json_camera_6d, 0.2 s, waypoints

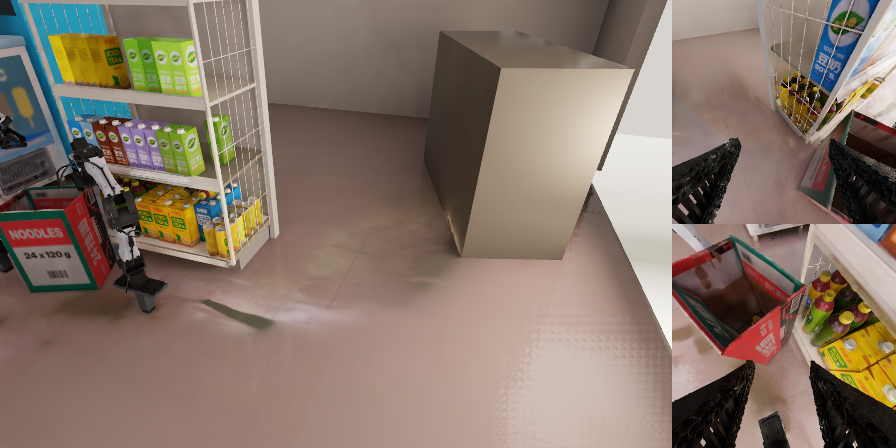R -990 -152 1582, -51 36 78, 68 -39 62, 60. L -1387 -365 1747, 71 14 69, 59 42 -69, 94. Camera 1074, 0 -85 -53
{"right": {"position": [-0.990, -0.152, 1.582], "rotation": [-0.529, -0.847, 0.049, 0.680, -0.388, 0.622], "gripper": 0.060}, "left": {"position": [-1.387, -0.365, 1.747], "rotation": [0.389, -0.895, -0.219, 0.588, 0.424, -0.689], "gripper": 0.094}}

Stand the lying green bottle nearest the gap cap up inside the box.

{"right": {"position": [-0.990, -0.150, 1.583], "rotation": [-0.537, -0.842, 0.057, 0.676, -0.388, 0.626], "gripper": 0.060}, "left": {"position": [-1.387, -0.365, 1.747], "rotation": [0.390, -0.895, -0.219, 0.588, 0.424, -0.689], "gripper": 0.094}}
